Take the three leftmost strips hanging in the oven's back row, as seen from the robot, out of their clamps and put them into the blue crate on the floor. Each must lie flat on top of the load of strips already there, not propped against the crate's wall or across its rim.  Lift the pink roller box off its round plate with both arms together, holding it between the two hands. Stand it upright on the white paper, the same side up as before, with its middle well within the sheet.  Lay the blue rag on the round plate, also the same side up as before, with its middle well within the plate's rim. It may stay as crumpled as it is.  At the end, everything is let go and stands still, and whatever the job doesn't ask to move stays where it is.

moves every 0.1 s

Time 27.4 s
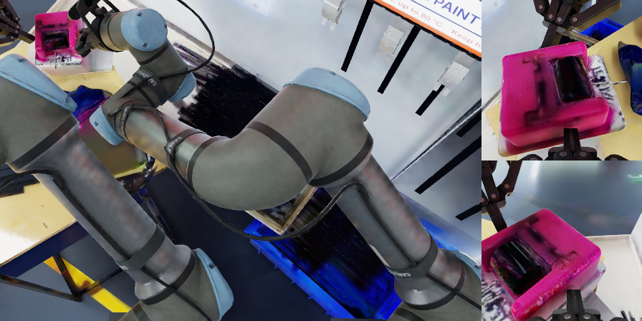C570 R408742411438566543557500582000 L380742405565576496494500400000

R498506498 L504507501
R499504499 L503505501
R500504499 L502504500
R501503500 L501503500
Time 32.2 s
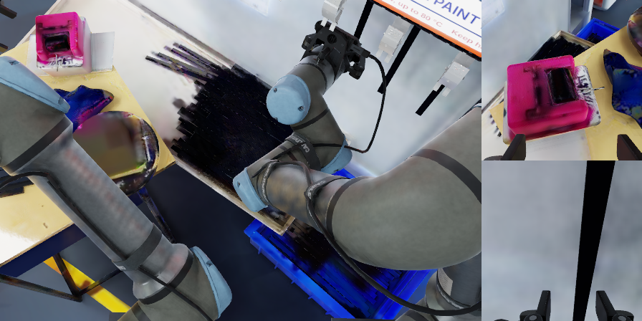C570 R559728397550549572582500443045 L375731402566575496493500400082

R505499497
hold
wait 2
L500501499500501501500
L500501498502503504500
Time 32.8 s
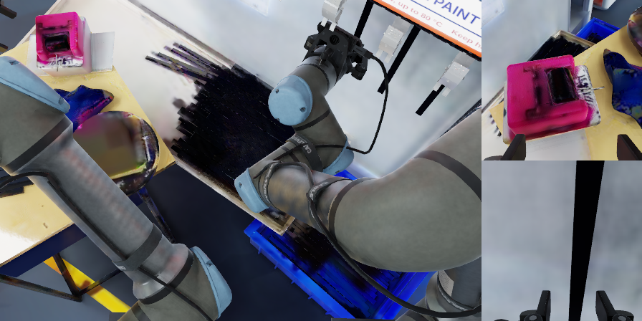C570 R559727397550549572582499443045 L375731402565576495493500400082

L501501495504506508500
L502499493507509512500
L503499490508511515500
L503498487509513518500
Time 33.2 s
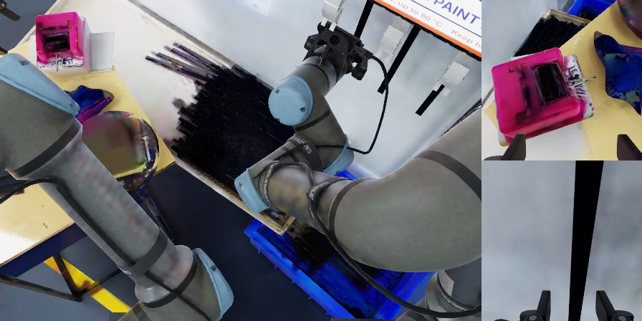C570 R559727397550549572582500443045 L376731399551586495481506402082

L504497484510514520500
L506496482510514521500
L507495480510514521500
L508494478509513521500
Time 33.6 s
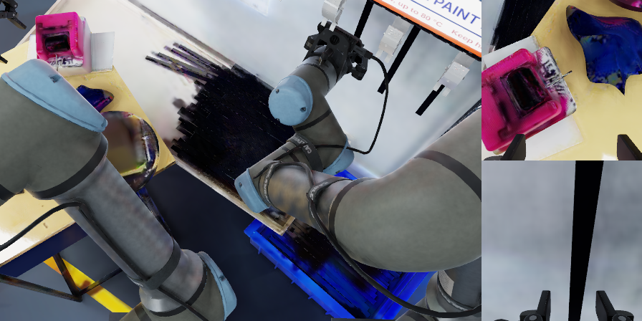C570 R559727397550549572582500443045 L378730393526597499462510408082

L508493477508512520500
L508493477507509518500
L507494480506507516500
L506495483504505512500
